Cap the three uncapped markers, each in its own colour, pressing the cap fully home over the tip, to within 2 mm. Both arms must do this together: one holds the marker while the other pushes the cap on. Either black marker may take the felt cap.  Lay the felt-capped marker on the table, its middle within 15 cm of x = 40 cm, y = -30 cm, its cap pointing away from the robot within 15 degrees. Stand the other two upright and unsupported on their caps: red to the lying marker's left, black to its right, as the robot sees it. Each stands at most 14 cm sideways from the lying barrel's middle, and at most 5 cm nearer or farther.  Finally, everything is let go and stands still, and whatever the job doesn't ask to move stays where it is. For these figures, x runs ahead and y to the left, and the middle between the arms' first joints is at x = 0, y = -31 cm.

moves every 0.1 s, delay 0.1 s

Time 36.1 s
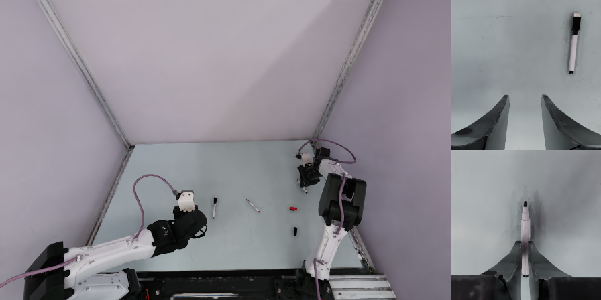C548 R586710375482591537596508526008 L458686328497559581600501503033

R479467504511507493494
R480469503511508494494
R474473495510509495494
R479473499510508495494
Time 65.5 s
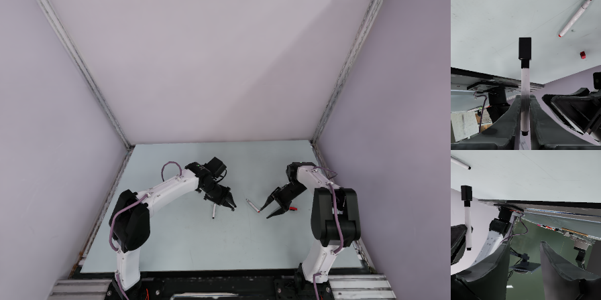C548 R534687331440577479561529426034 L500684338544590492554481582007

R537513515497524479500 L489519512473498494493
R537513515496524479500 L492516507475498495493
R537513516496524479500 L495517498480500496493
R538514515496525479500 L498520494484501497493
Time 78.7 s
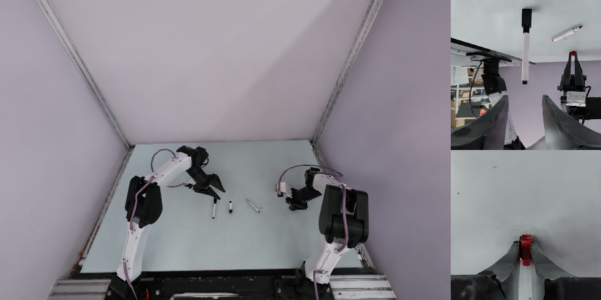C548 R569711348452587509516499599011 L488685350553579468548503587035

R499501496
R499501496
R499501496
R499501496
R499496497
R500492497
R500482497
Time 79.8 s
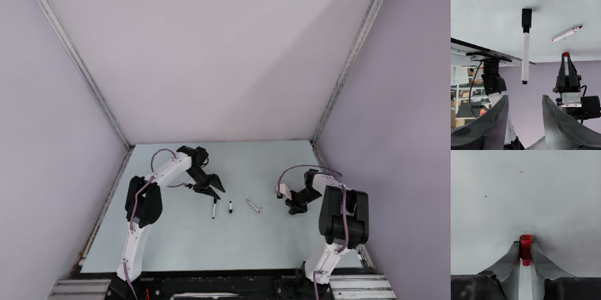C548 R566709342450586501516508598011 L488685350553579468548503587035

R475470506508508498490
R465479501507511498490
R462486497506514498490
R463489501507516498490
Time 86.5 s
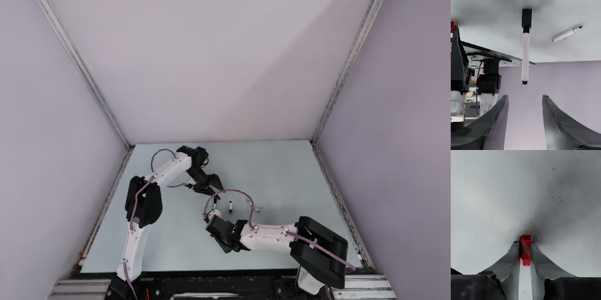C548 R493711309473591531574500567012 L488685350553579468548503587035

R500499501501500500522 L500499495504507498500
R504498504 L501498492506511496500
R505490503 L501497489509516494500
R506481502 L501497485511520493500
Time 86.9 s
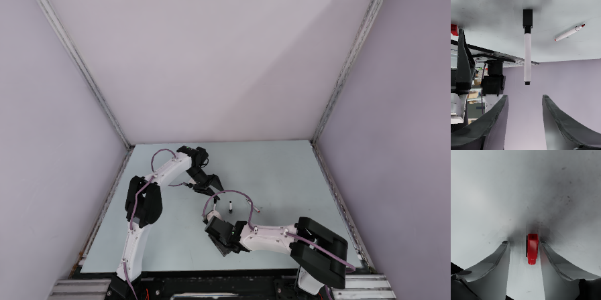C548 R492711308471591530573501568034 L488685349553579468554498584035

R510471503 L501496483513523492500
R508461506503501502500 L502495480514526491500
R509458519508502507500 L503495478515527491500
R510460532512502512500 L503494476515528491500
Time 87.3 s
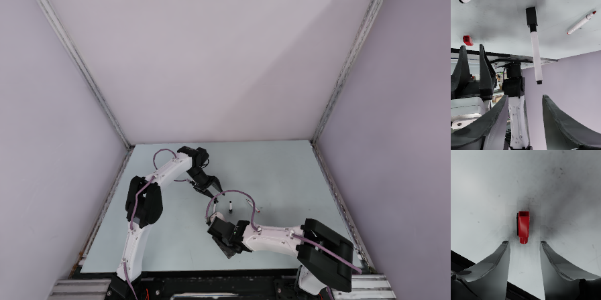C548 R498709305477594527574498568034 L487685347552579466567487573035

R515467544515502514500 L502493479514526491500
R521476547516500513500 L501491481514524491500
R518478548517499514500 L501490483513521492500
R513476550519497516500 L501489484513520492500
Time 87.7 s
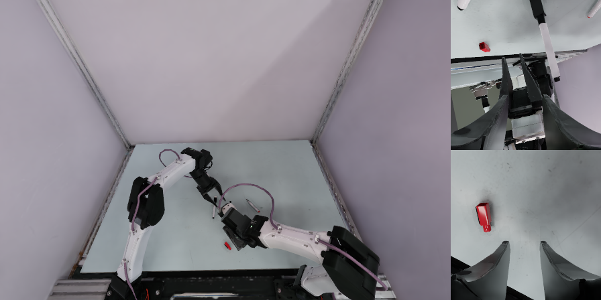C548 R508705313474590534578498563034 L488686342550579463580475554035

R511472552521496517500 L501488485513519493500
R511471555522496517500 L502485485513519492500
R503471548520495515500 L502484487511515493500
R504470548521495515500 L501483487512515493500
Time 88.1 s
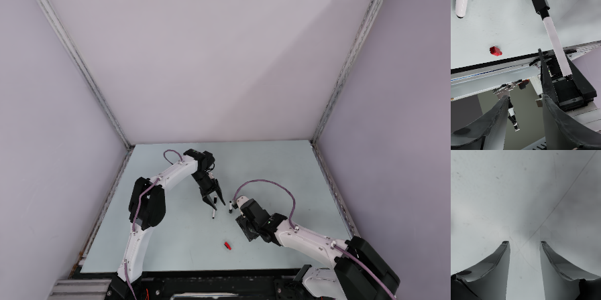C548 R518704322468585543580500560034 L488687338548579461586467539035

R506469549521494515500 L501482487512516493500
R513468554523495515500 L501481486513517492500
R508468548522495513500 L503482489512514493500
R507467548523494513500 L503482487513517492500
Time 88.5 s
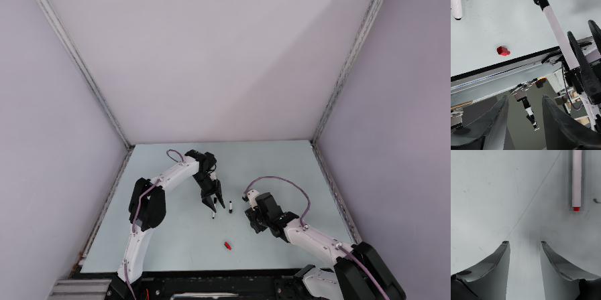C548 R526704332462578550582503558034 L487687335546579460589461524035

R509466549524494513500 L502482485515520491500
R507466545522495511500 L502482487513517492500
R506472542521496509500 L502482485515520491500
R500479536519494507500 L502482484516522490500
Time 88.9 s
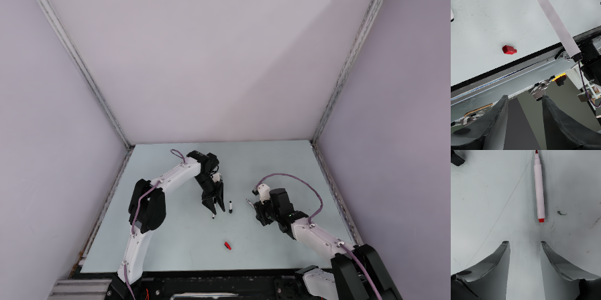C548 R530702338457571556582505557034 L488686333544580460589455509035

R498490530517494506500 L501483482517525488500
R498495528516496505500 L502483481518527487500
R495489526516496504500 L502483482519527487500
R494479527516496503500 L503484484520527486500
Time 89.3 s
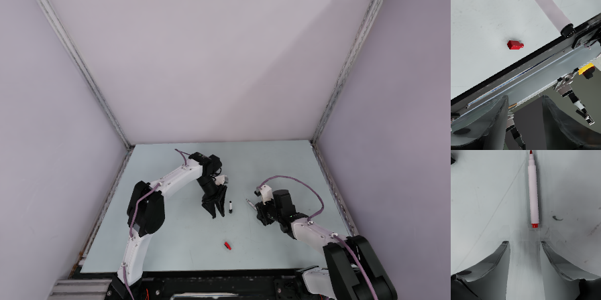C548 R531708339453569556580506559034 L487685328542581459585449486035

R494472529517497503500 L503486486520528486500
R495471528516497503500 L504487488520528485500
R495472526515498503500 L505491490520528485500
R496473525514498503500 L505494491519528485500
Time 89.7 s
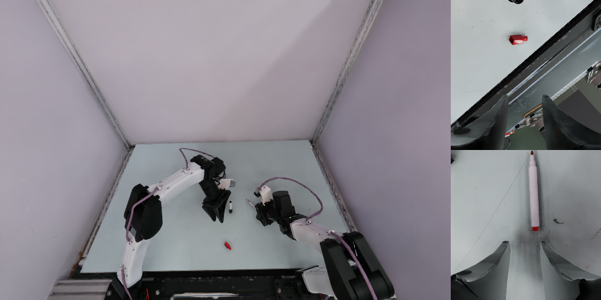C548 R531708340452567557580505560034 L487685323539582459574445460035

R496475523513498503500 L506496493519529484500
R497477520511499502500 L507497494518529484500
R497480517509499502500 L507498495518529483500
R497485512506499501500 L507498495518529483500
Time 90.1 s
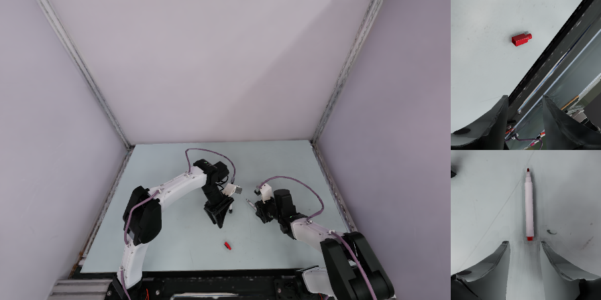C548 R530705344450562561579502562034 L487687320537583458555444438035

R499492506503500501500 L507497495518529483500
R500498501 L508497496518529483500
R501501498 L509497496518529483500
R501502498 L509498496518529483500
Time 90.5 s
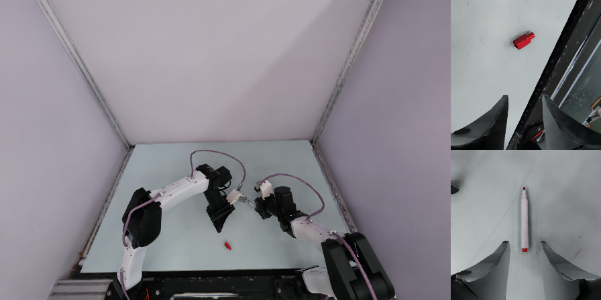C548 R530701347449558564578500563034 L487691317535584457532447421035

R501502498 L509498496517529482500
R501503498 L510498496517529482500
R501503498 L510497497517529482500
R501503498 L511497496518530482500
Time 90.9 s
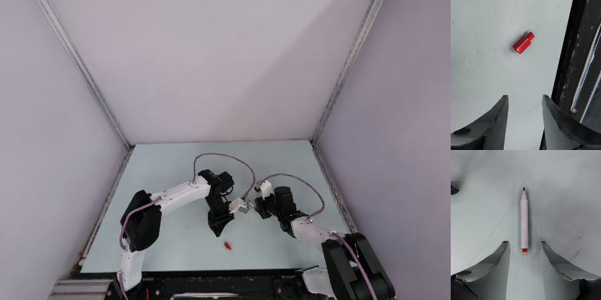C548 R529701347449558564578500563034 L487694315533584457505453412035

R501503498 L511497496518530482500
R501503498 L511497496517530482500
R501503498 L511497497517529482500
R501503498 L512498498517529482500
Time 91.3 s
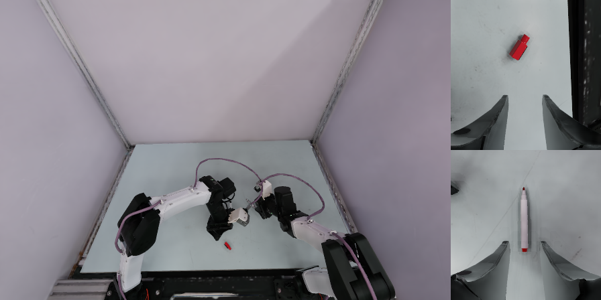C548 R530701347449558564578500563034 L488697312531585457477463410035

R501502498 L512498497517529482500
R500502499 L513498497517529482500
L513497497516528483500
L513496498515527483500
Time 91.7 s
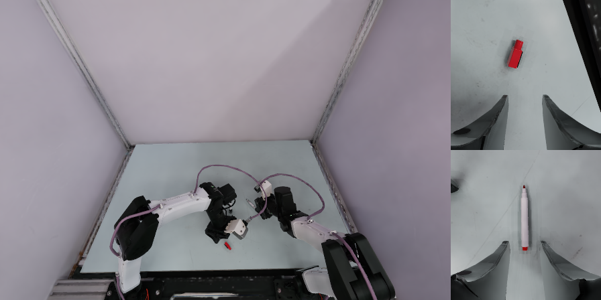C548 R530702347449559563578500562034 L488701309529586458448478417035

L513493500513520486500
L512492500511517487500
L512491500511515488500
L511493500509512490500
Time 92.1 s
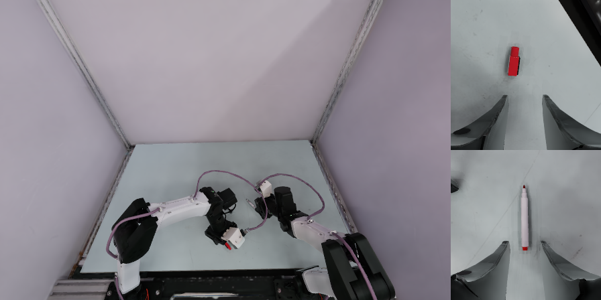C548 R530702347449559563578500562034 L488703309529587460435486425035

L510495500508509491500
L510497500506507492500
L510495501505505493500
L510491501505504493500
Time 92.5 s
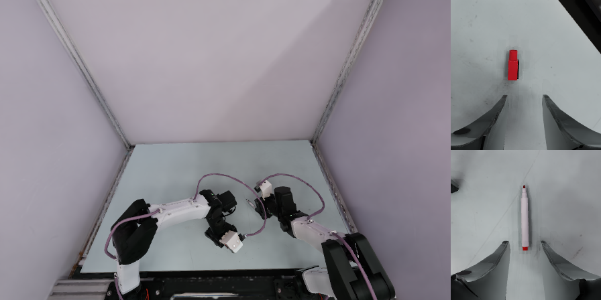C548 R530702347449559563578501562034 L489705308528587460429491430035

L510489501505503494500
L510489501504502494500
L509489500504502495500
L509489500503502495500
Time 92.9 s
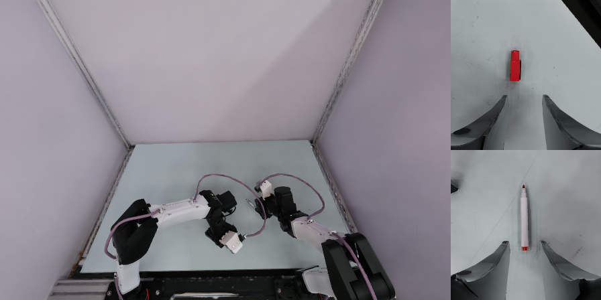C548 R530702347449559563578500562034 L489705309529587461428493431035

L508490500503502495500
L505492500502501496500
L503495501
hold
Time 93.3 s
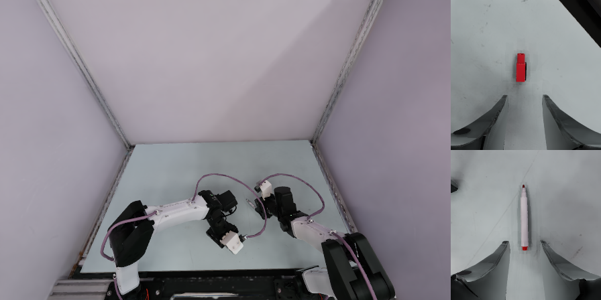C548 R530702347450559563578501562034 L491703309532587463427498432035

L500502499
L499502499
L499502499
L499502499
L499502499
L499502499
L499502499
L499502499
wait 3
R499501502 L502503498
R497503504 L503505497
R493506509 L507510494500501501500
R489508515502499500500 L510515491500502501500
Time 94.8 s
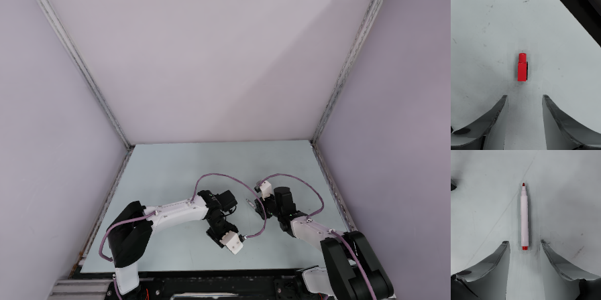C548 R530703347450560562579501562034 L491703309533587464427499432035

R486507519503499500500 L512520489
R484504523504498501500 L511523490499502501500
R487501522505499502500 L508521494
R490500518506499502500 L507519498
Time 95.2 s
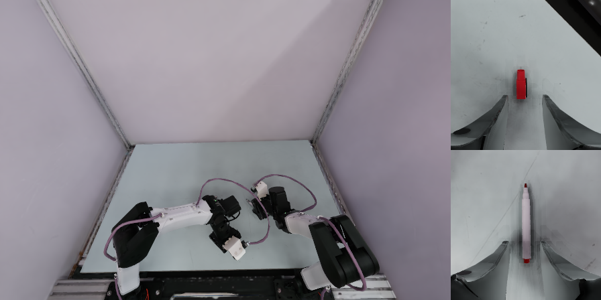C548 R527709349450563560578502563034 L494707306531587462424499435035

R493500513506500502500 L505515499
R495501508504500501500 L504513499
R496502504 L503510499
R497502501 L503507498
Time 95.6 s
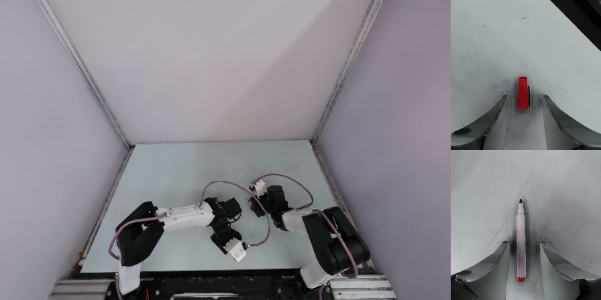C548 R526710353449559563578501563034 L495711306531587462424499435035

R497502500 L502506498
R498502499 L502505498
R498502498 L501505497
R498502498 L501505497
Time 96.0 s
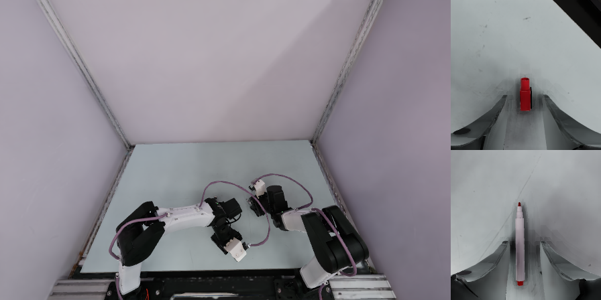C548 R525710354449559563578500563034 L495711306532587463424500435035

R499502498 L501504497
R499502498 L500503498
R500502498 L500503498500500501464
R500502498 L500503498500500501464
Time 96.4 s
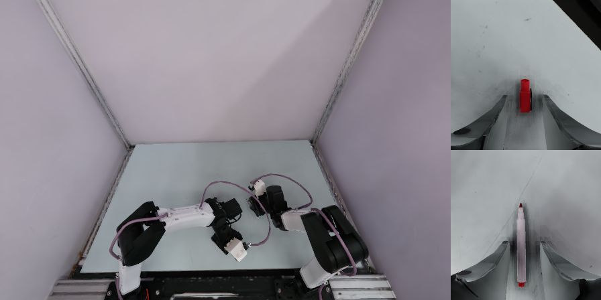C548 R525710354449558563578500563034 L495712306532587463425499434024

R500502498 L499503498499500501476
R500502498 L499503499500500501490
R500502498 L499503499500500501490
R500502498 L499503499500500501490
R500502498500500500467 L499503499
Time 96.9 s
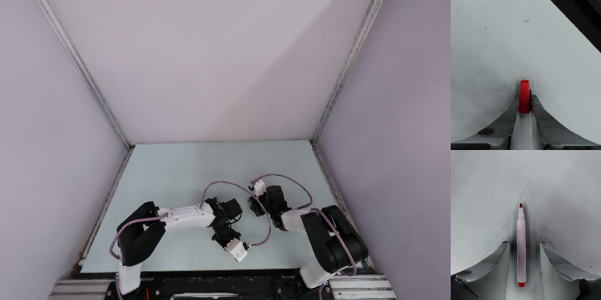C548 R525710354449558563578500563034 L495712306532587462425498434011

R500502498500500500467 L499503499
R500502498499500500477 L499503499
R501502498499499500494 L499503499
R501502498499500500494 L499503499
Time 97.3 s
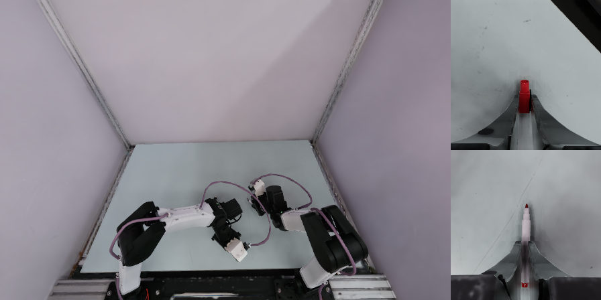C548 R525710354449558563578500563008 L495712306532587462425498433011

R501502498499500500494 L499503499
R501502498 L499503499
R501502498 L499503499
R501502498 L499500499
R501501498 L499497499
R501497498 L499489499
R501493498 L500482500
R501485498 L499472500
R501478498 L498462501500500499490
R499467500500499499494 L495459506500496496490
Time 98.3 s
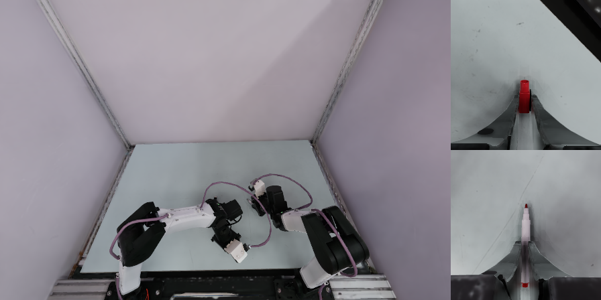C548 R525710352450560562578501563008 L494710304528587460425495434011

R496457505503498500494 L491460509500492493490
R489451510507495498494 L481459510499487489490
R483451511510492496494 L471461511496482487490
R474452507511487493494 L465464513495478485490
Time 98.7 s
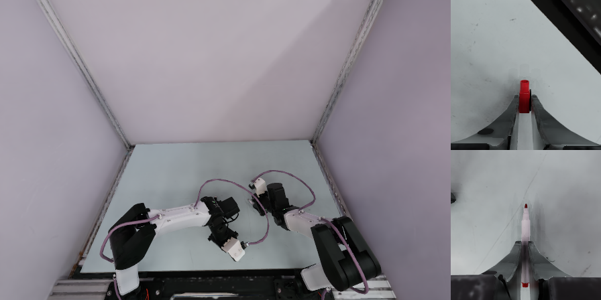C548 R525704350449562560577502564008 L490705303532586461428495430011

R470451505512484489494 L467464515495476483490
R478457508512488491494 L481469512497482485490
R478453509513487490494 L483470511497483485490
R479453507514487489494 L483471511497483484490
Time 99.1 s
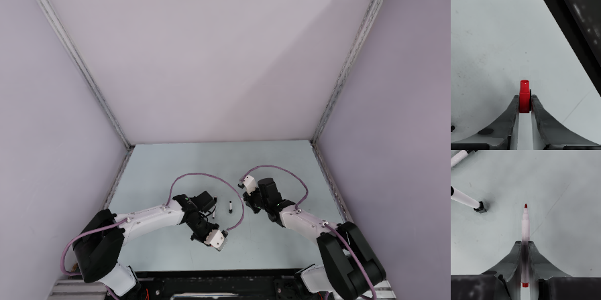C548 R516696349445563554567494574008 L478700305547581465445496417011

R479454508513487489494 L481474509496484486490
R473449507515485489494 L477471511497482485490
R474447506515485489494 L478469512497482484490
R478452506514487490494 L479473508497485486490
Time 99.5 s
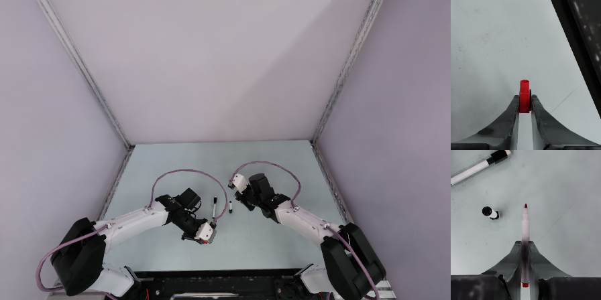C548 R509688348444565550555484582008 L470696307560575470459496409011

R476451505514485489494 L477472509497484486490
R476452504514485488494 L475472507497484486490
R478457504513486489494 L476476504496485487490
R475457503513485488494 L472474505496483487490
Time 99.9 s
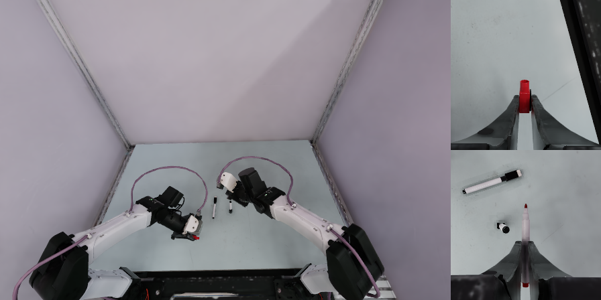C548 R501678347442566547539472588008 L462692309571567479475497403011

R475459501513484487494 L471473504495483486490
R479464502512487489494 L476477503496486488490
R476465498513484489494 L472475503496485487490
R475468493514483488494 L470474501496484485490
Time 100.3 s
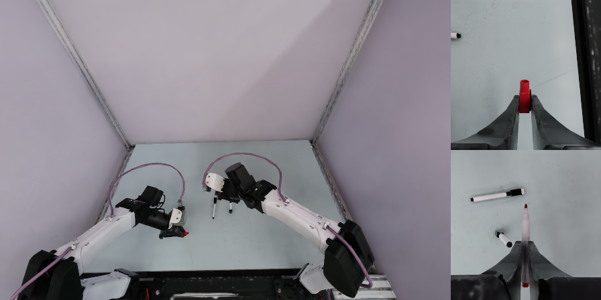C548 R492670346442569543522462590008 L453688312579560491494493400011

R470471488516480487494 L465473501495482484490
R466474484518478488494 L464473501496481485490
R468479481519477488494 L476474498498487486490
R470482481519478489494 L486474498499491488490
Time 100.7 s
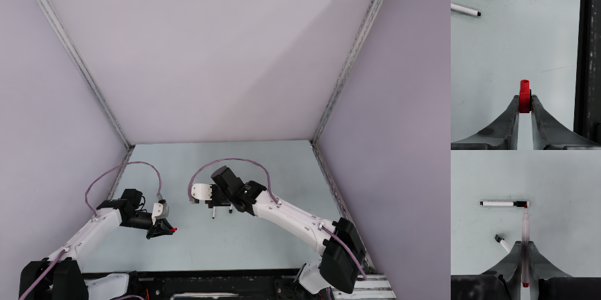C548 R482668338442573537495452588008 L440684313586550506516484402011

R468481482520478490494 L501472500501495491490
R467480483520477491494 L511469504502496493490
R465479483520477491494 L514470508504497495490
R466478484520478492494 L513470510506498495490
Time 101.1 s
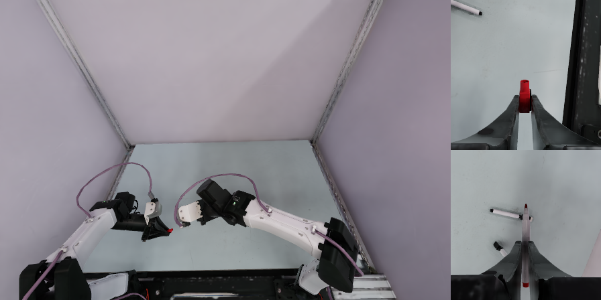C548 R475669330443575532472445579008 L440682312588547507518480404011

R474478491517484495494 L507474511506497496490
R478478493515486496494 L503478511506497496490
R480477496514488497494 L502480509506498496490
R479477495513488497494 L502480509507499497490
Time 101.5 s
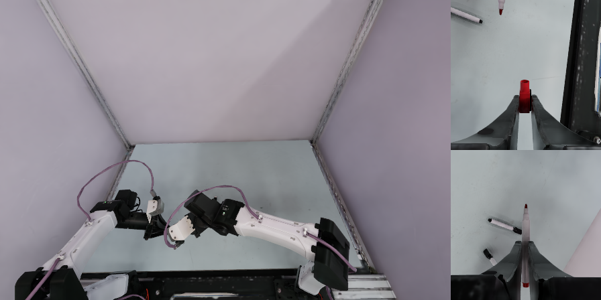C548 R468670324443577530454441566008 L443680313589546508519479404011

R480478495512489499494 L502481508507499497490
R483479496511491499494 L502481508508499497490
R486479499510493500494 L501483507507499497490
R486478499509494500494 L501488504505500498490
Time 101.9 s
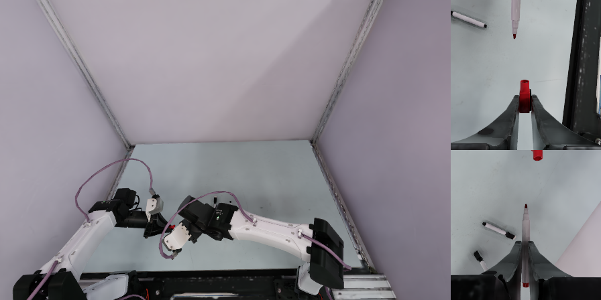C548 R464670320444578529444439556008 L443676314589544511520483403011

R486478499509494501494 L500495502
R487478499508494501494
R487478500508494502494 L499502499
R487478500508494502494 L499502499
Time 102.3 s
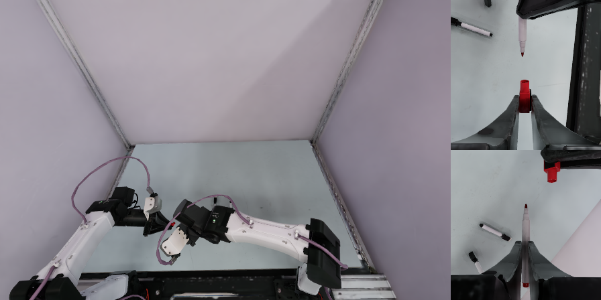C548 R462670318445579528440439552008 L443674315590543512519485403011

R488478501507496502494 L499502499
R490478502506497503494 L500502499
R491478504506498504494 L500502499
R493478505506499504494 L500502499
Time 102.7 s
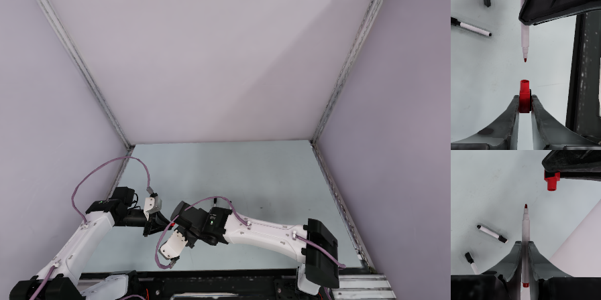C548 R460670317445579528437439548008 L443674315590543511519485403011

R493478505505499504494 L499502500
R493478505505499504494 L499502500
R493480504504499504494
R496486502503500503494
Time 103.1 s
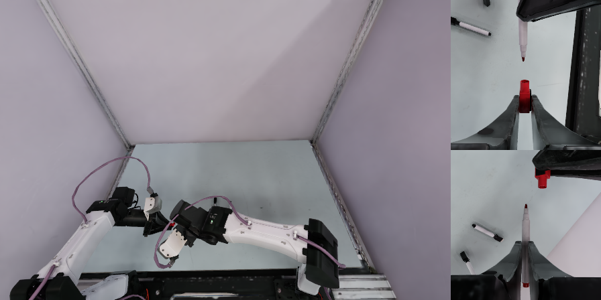C548 R459667318444577529438437547008 L443675315590543511519484403011

R499493501
R500497500
R500497500
R500497500
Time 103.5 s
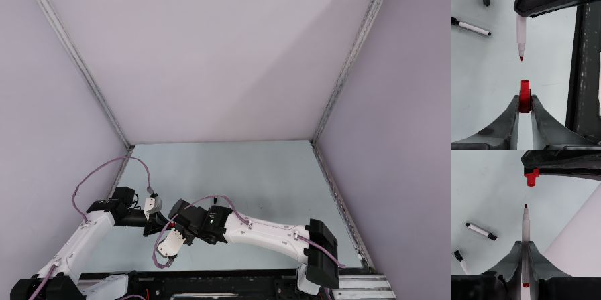C548 R458665318443576530438436545008 L443675315590543511519485403011

R500498500
R500498500
R500498500
R500498500
R500498500
R500498500
R500498500
R500498500 L503500501
R500498500 L506500502
R500498500 L506501503
L508500504
L508500504
L507501503
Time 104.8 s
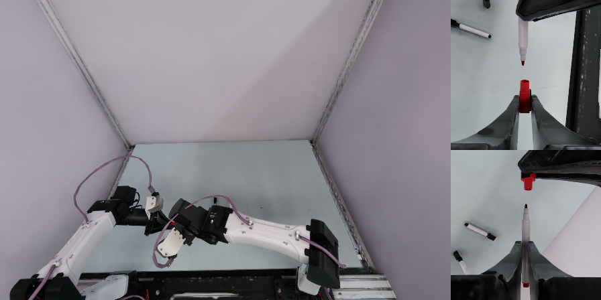C548 R458664319442576530439435545008 L445674315590542511519484403011

L506501503
L505501502
L504502501
L503502501
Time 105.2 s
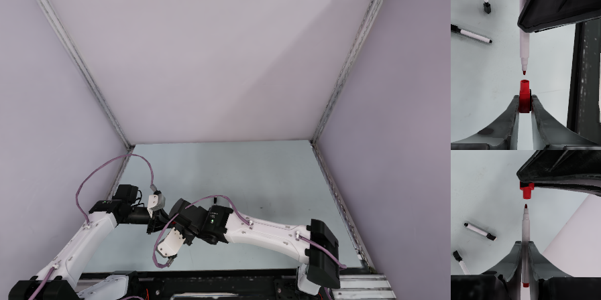C548 R458664319442576531439435545008 L447673316590542510519484403011

L502503501
L501504501
L501504500
L500504500
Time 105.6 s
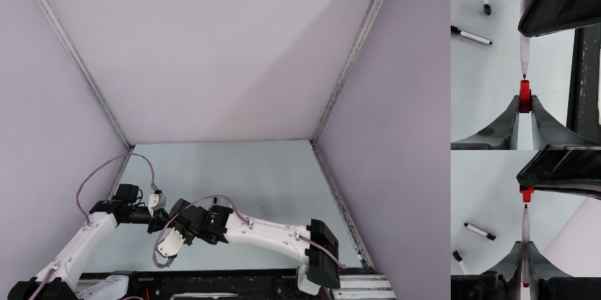C548 R458664319442576531439435545008 L447673316590542511519484403011

L500504500
L500504500
L500503499
L500502500
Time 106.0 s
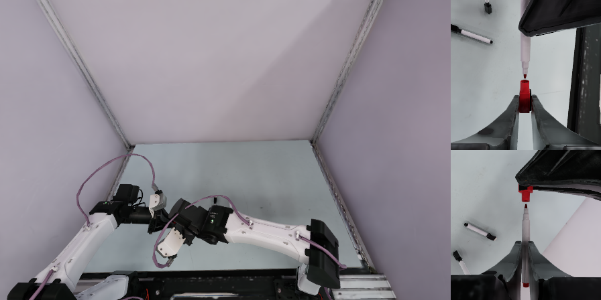C548 R458664319442576531439435545008 L447674316590543511520484403011

hold
hold
hold
hold
